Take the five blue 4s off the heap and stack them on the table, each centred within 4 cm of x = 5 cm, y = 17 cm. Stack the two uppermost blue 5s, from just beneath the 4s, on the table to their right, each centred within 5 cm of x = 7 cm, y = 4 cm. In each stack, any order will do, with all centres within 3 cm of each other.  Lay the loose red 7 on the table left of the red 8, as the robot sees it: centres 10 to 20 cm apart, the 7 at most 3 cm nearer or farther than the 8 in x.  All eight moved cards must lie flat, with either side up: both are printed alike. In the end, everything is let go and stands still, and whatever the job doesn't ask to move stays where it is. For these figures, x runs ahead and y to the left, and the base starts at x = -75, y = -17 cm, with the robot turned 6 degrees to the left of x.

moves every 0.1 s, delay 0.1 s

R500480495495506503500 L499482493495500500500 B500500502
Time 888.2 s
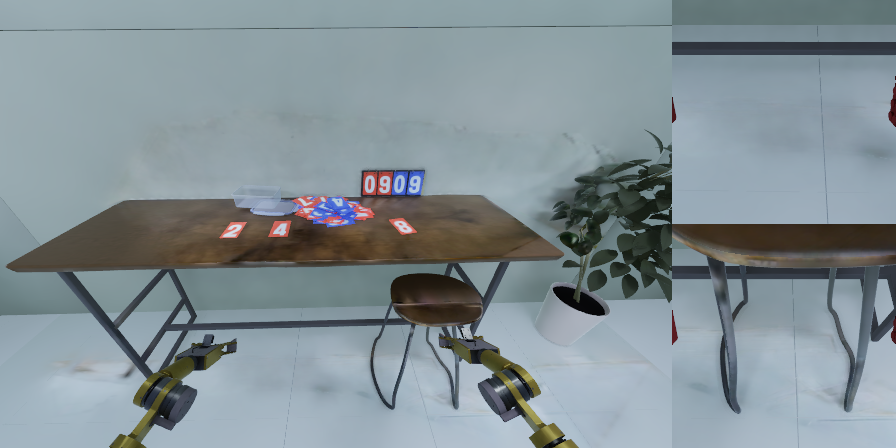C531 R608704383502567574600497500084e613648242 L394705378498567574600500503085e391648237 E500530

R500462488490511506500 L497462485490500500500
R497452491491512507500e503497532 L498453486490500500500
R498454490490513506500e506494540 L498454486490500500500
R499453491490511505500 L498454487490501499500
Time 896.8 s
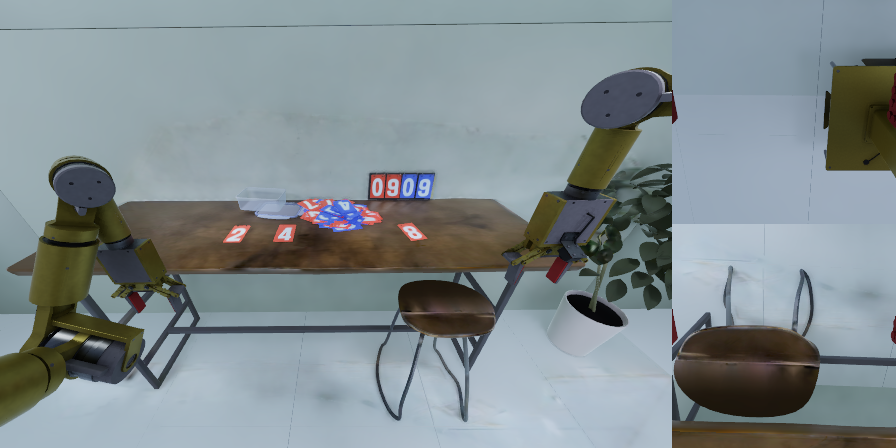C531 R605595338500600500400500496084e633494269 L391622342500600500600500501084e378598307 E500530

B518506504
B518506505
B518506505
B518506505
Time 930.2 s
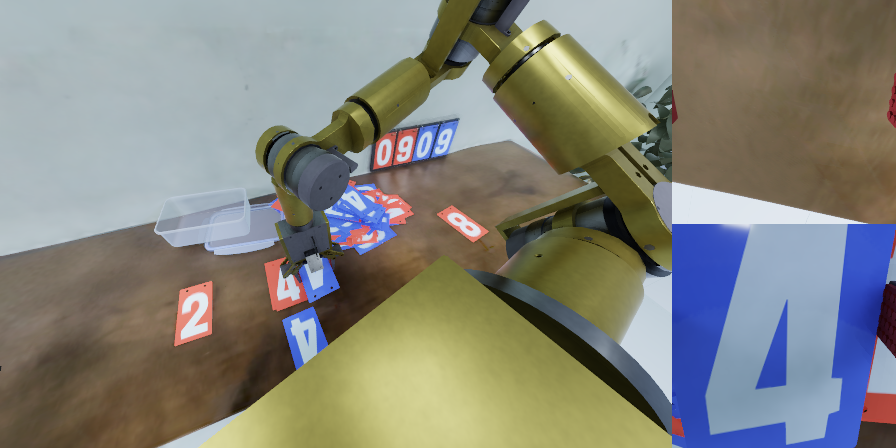C549 R488634317504600506408506462076e543525354 L350620260500600500581500558084e360596224 E465548

R493520428495498503500e464529487
R496513437494499503500e473524489
R499509451494499502500e481519491
R500504471497499501500e489511494
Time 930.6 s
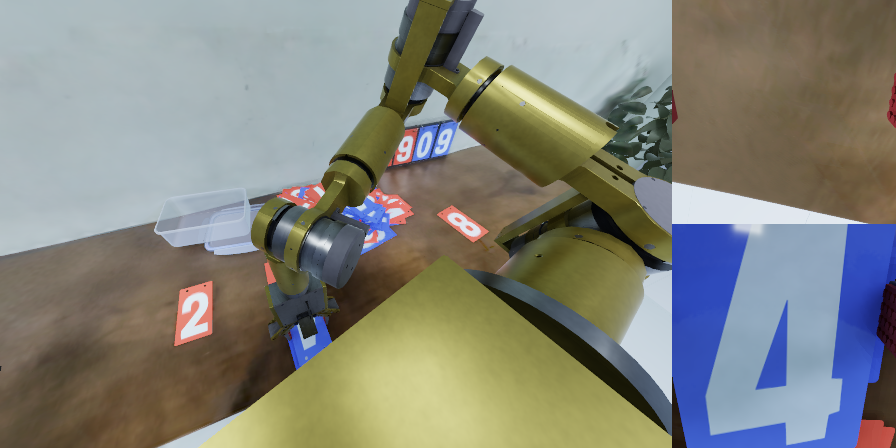C549 R485642289499600499408499461076e530536349 L350620260500600500581500558084e360596224 E465548

R500501490e496504498
R500500498
hold
hold
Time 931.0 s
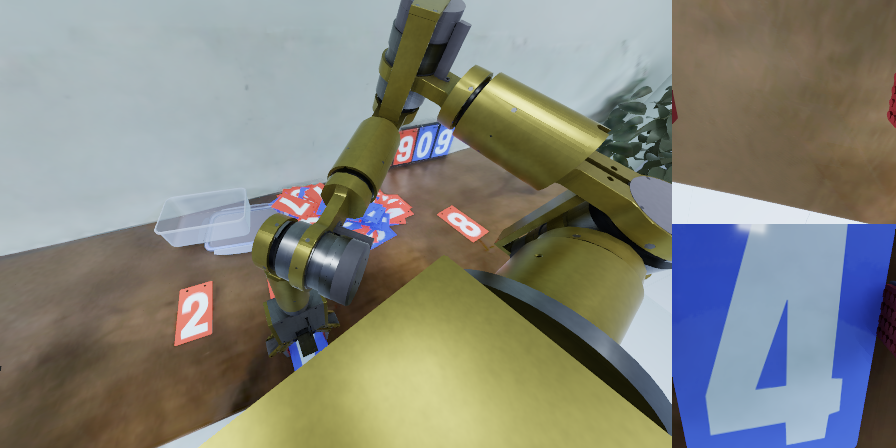C549 R485642284499600497408498460076e527538348 L350620260500600500581500558084e360596224 E465548

hold
R500501500
R500502500
R500503500
R500502500500500500514
R500502500500500500508
R500502499500500500507
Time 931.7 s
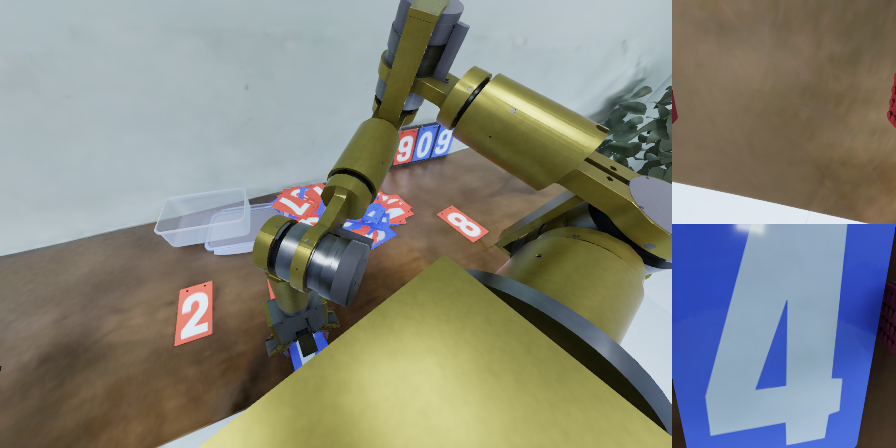C549 R485643284499600497408498460079e527539348 L350620260500600500581500558084e360596224 E465548

hold
R500501500
R500502500
R500502500
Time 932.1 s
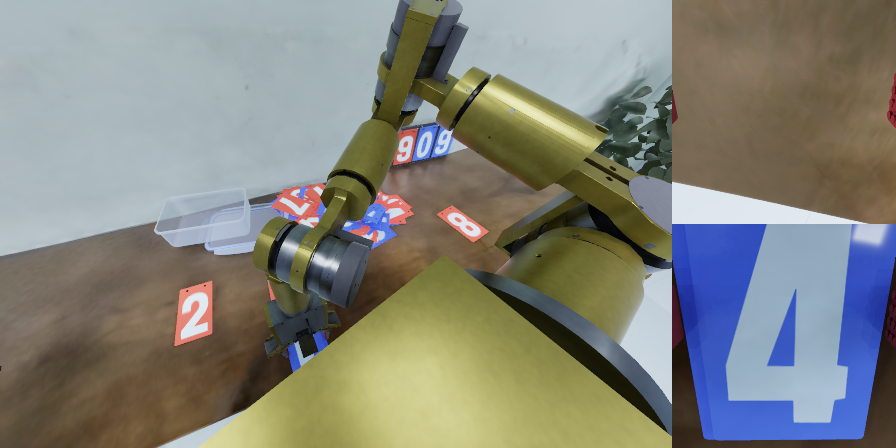C549 R485644284499600497408498460081e527539348 L350620260500600500581500558084e360596224 E465548

R500502500
R500502500
R500502500
R500502500
